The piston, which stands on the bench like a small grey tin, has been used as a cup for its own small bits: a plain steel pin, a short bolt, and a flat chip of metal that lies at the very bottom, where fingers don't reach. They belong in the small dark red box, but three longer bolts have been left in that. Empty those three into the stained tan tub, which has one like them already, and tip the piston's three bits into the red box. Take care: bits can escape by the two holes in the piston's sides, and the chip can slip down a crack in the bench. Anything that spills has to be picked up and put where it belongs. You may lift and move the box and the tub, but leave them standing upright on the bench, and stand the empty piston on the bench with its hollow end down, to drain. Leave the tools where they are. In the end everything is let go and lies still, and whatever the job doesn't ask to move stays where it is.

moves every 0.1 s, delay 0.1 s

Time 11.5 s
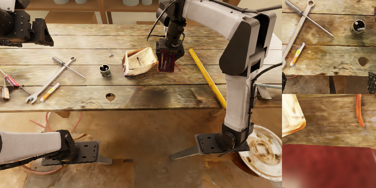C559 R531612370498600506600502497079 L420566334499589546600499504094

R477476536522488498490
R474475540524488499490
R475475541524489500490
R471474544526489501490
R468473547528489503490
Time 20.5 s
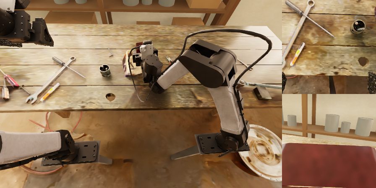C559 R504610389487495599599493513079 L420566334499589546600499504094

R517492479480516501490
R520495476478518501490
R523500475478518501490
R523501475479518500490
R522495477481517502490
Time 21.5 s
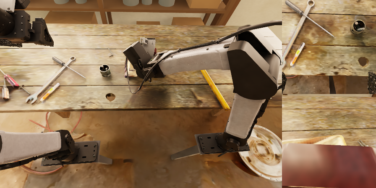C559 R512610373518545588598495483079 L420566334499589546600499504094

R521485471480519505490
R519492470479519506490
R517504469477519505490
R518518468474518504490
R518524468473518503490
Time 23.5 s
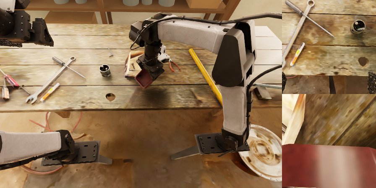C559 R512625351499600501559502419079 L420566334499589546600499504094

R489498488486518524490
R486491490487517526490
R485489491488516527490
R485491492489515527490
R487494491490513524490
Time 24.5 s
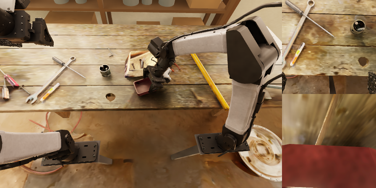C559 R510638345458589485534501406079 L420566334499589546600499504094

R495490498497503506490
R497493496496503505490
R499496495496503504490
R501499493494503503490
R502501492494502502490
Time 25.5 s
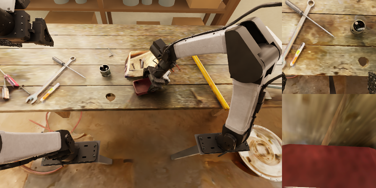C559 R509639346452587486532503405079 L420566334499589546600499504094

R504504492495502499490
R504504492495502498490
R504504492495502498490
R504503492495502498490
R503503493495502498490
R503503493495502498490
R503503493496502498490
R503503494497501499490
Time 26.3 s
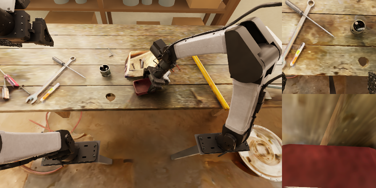C559 R509639346451586486531502405079 L420566334499589546600499504094

R502503494497501499516 L500500500500500501500
R502503494497500499516 L500500500500500502500
R504501494497501497514 L500501505503498502494
R503496496498500497500 L500501509506496502494
R506490495498500493500 L505505518513493503500
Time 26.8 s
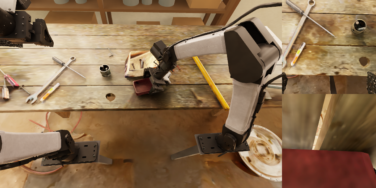C559 R510640345452587485530500405093 L420567334498589545600500504090

R509484494499500490500 L508504525520489503500
R515474495501498487500 L514508530526486503500
R521465496503497486500 L515508534530483503500
R519466498503497489500 L508500530526485502500
R524463499505495492500 L507498530526485501500
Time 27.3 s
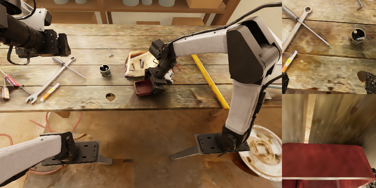C559 R514637343463591482529493405093 L429580339492581558599502511089

R528463501506494494500 L510499529526486501500
R534462502507492494500 L517510525526487501500
R541461503507492494500 L521510525527487501500
R547463503506493493500 L519507526528486500500
R551466501506493493500 L518503527529485499500
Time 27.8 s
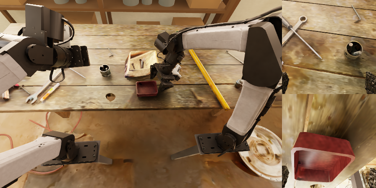C559 R523628343469594484534495406093 L438592345484569571598503520089

R540474499504493494500 L509492523525487498500
R541476496504493493500 L510492523525487497500
R544477494503492492500 L513498523524488498500
R551475494503493492500 L521510521523489498500
R543476495503494493500 L515505517519490498500
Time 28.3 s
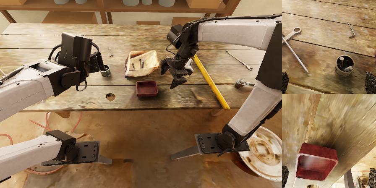C559 R535622343474596486537497407093 L445598350477554581596500527089

R544477494503493493500 L513501517521489497500
R545477492503492492500 L514499517522489497500
R552475493503492492500 L518509515521490498500
R544477493502493493500 L513505512517491498500
R543478491502492492500 L510505511516491498500
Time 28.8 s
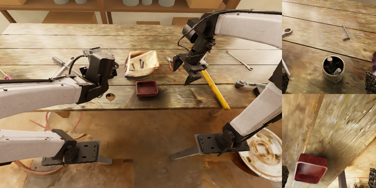C559 R549616344479597489539498408093 L454609354472542586595500531089

R544477491502492492500 L510508511515491498500
R550474492503492492500 L513521509512492500500
R542475493503493493500 L509518506510493500500
R542474493504492493500 L505514506509493500500
R541473494504492493500 L502510508508492500500
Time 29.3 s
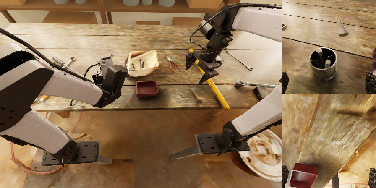C559 R564611343486598489543496410093 L459620357466534587593502536089

R543472496504493493500 L501514508505493501500
R537473497504494494500 L502510508505494500500
R531474497505494494500 L503501510506495498500
R527476496504494495500 L502496510507495497500
R525476496504495495500 L501496510506495497500
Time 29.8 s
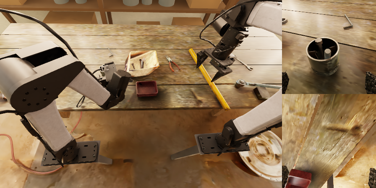C559 R575607343489599491545497411093 L459627358461534586592506539089

R523477497504496495500 L500497508505495498500
R520478497504496495500 L499497508505495498500
R519479497504496496500 L498497507505495498500
R516480497504497496500 L498496507504495498500
R516480498505498496500 L498496507504495498500
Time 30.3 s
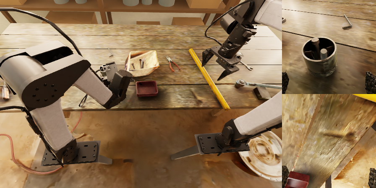C559 R579606343491599492545497411093 L460629359461533586591506540089

R516479498505499496500 L497496507504495499500
R516479499505499496500 L496498506503495499500
R514480499505499496500 L495498505503495500500
R511482498504498497500 L496496505503496499500
R509482497504498497500 L496496505503496499500
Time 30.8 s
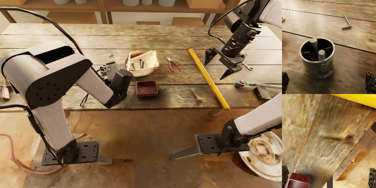C559 R582605344491599494544498410093 L460629360460533586591505541089

R509483497503498497500 L496497504503496499500
R509483497503497497500 L496496504503496499500
R508485497503498497500 L497497503503497499500
R505491497501498498500 L498497502503497499500
R503497498 L499498502
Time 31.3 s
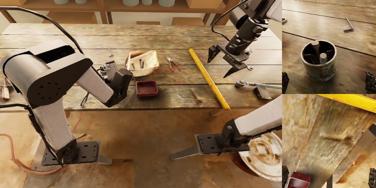C559 R584600343493600497545500411093 L459628361458532585590504543089

hold
R501502501
R500502501
R499502502
R499502502
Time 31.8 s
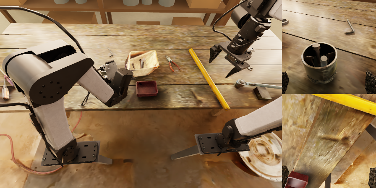C559 R584600343494600496546500411093 L459628361457530585589502545089

R499502502
R499502501
R499502501
R499502501
R499502501
R499502501
R499502501
R499502501
R499502501
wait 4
L500500501500501500500
L499500503500502500500
L498500504500503500500
L496503505499503500500
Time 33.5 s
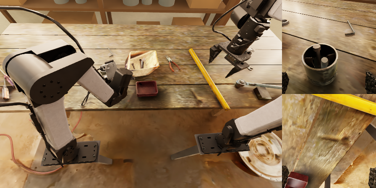C559 R584600343494600496546499411093 L458627362457530585589501545089

L494506505498503501500
L492511507497502501500
L490514509497501501500
L491516512497499501500
L493514514498499501500
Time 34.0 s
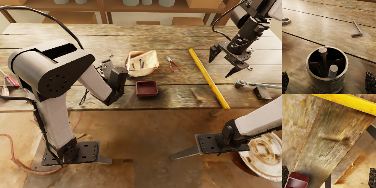C559 R584600343494600497546500411093 L453631365454531583588502548089

L499507513
L500506511499500500500
L500505510
L499507510499500500500
L498508507
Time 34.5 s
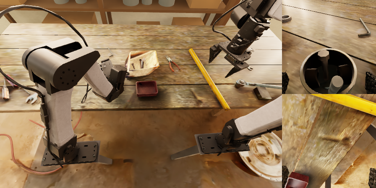C559 R584600343494600496546500411093 L451634369450531581586502552089

L499507507498500500500
L500505507
L500505508499500499500
L500506505
L500506504
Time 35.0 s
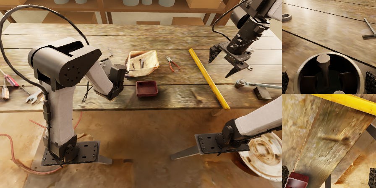C559 R584600343494600496546499411093 L449636372448531580584502554089

L501505502
L502505501
L503505500
L503504501
L503504501
L504504501
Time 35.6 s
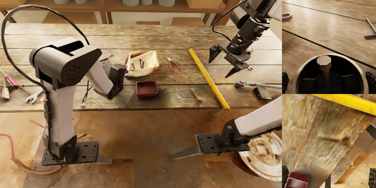C559 R584600343494600496546499411093 L449636372448532580584502554089

L503503500
L502503500
L501502499
L501502499
hold
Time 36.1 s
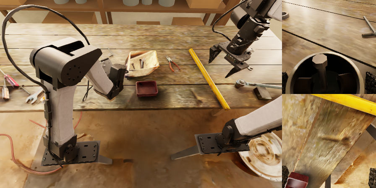C559 R584600343494600496546499411093 L450637372450532580585501553089

hold
hold
L500500499500500501460
L500500500500500501460
L500500500500500501460
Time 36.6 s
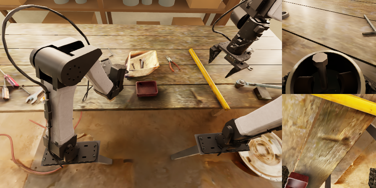C559 R584600343494600496546499411093 L449637372450533580585502553054

L499500500500499501460
L499500500500499501460
L499500499500499501460
L499498498
L498497498499499501490
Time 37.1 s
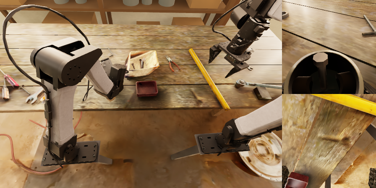C559 R584600343494600496546499411093 L450637373450533580585502553054

L497491497497499502490
L496485496496499502490
L499477490493498502490
L501471485491497501490
L506466480491496498490
L512464477492494495490
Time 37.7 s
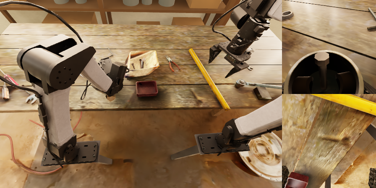C559 R584600343494600496546499411093 L449635369448539576584511552054

L518464473493493493490
L520466469492492492490
L523467468492493492490
L524468468492493492490
L520471471494493492490
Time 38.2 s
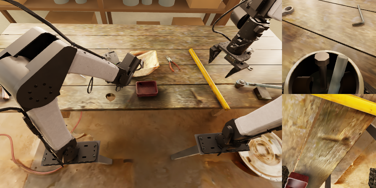C559 R584600343494600496546499411093 L462624362450553568584511553054

L521473471493493492490
L522475470493493492490
L527475470492494491490
L517483475494495494490
L516491474492494496490
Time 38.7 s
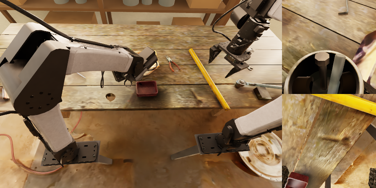C559 R584600343494600496546499411093 L475616356456563563583504555054

L518497472489494496490
L527496471489495495490
L520494475492496496490
L519496475491496496490
L519498474490495496490
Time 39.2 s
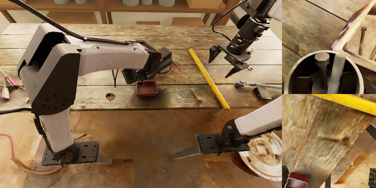C559 R584600343494600496546499411093 L489616348461574555583502556054

L527499473489495495490
L519499476492496497490
L519502475491497497490
L518504475491496497490
L523505476491496496490
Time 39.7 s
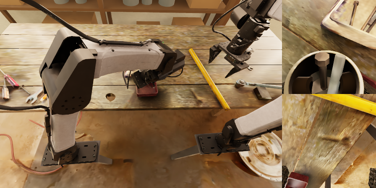C559 R584600343494600496546499411093 L501618342467582546581501558054

L518503478492497497490
L512503479493498499490
L507502482494497500490
L507502484495497500490
L506501485495498500490
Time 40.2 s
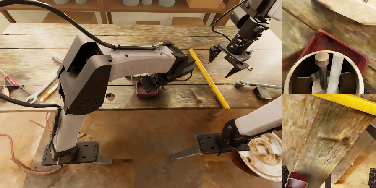C559 R584600343494600496546499411093 L510621337472587540581499558054

L504500486496498501490
L500498488496498502490
L499498489497498502490
L499498489497498502490
L499498489497498502490
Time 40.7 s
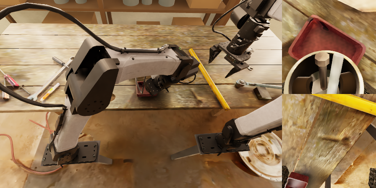C559 R584600343494600496546499411093 L514623335474589537581499558054

L501498490497499502490
L498498490498499502490
L495497491498499503490
L493496492498498503490
L493495493499498503490
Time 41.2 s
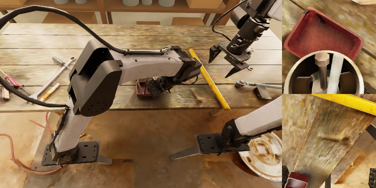C559 R584600343494600496546499411093 L516624334476590536581499558054

L492495493499498503490
L492495494499498504490
L493495494499499503490
L495496496
L496497498
L498498500
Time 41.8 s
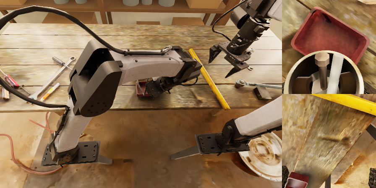C559 R584600343494600496546499411093 L515623332473590535581502559054

L499498500
L500498501
L500498501
L500498501
L500498501
L500498501
L500498501
hold
L500498501
L500498501
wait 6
L501500500499499499490
L501501499497499498490
L503502497493496495490
L505504495489494492490
L508506495484492487490
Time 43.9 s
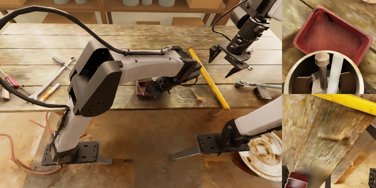C559 R584600343494600496546499411093 L515624331473591533580502560054

L508508496481489484490
L509509498479488482490
L513508498479487480490
L516507499480487478490
L518508499480487476490
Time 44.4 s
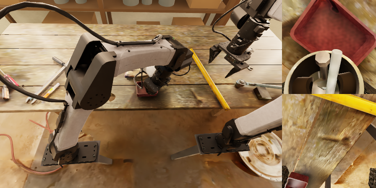C559 R584600343494600496546499411093 L515625332487599510571503570054

L519508501481487475490
L519507501482487474490
L518507500482487473490
L518503500483488472490
L519497502485488471490
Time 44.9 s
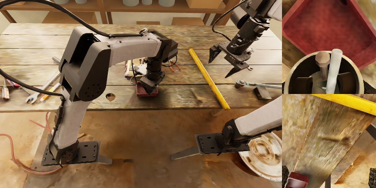C559 R584600343494600496546499411093 L515629334506599491561503580054

L521492505487488470490
L520490505488488470490
L520490505489488470490
L519490505489489470490
L519488506490489469490
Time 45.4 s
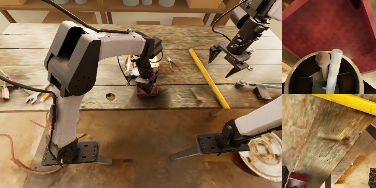C559 R584600343494600496546499411093 L515631335531593481548503588054

L519487507491490469490
L518484506492491469490
L519482505493493469490
L519480504494495469490
L518478503493497469490
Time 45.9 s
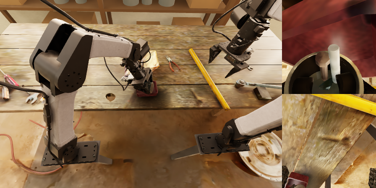C559 R584600343494600496546499411093 L514633336555581477535503594054

L517477502493498469490
L515475501493500469490
L513473500493501470490
L512469500494501470490
L511469500494502470490
